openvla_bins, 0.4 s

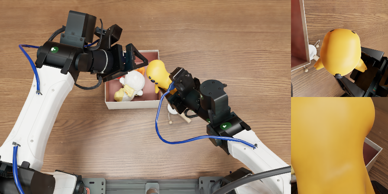R 68 -43 774, -64 -48 60, 68 -72 14, 54. L -31 -82 689, 73 4 68, 67 -21 -71, 84. Camera 895, 1 -31 -95

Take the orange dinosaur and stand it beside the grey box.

128 128 128 128 129 127 131 128 128 128 128 128 128 231
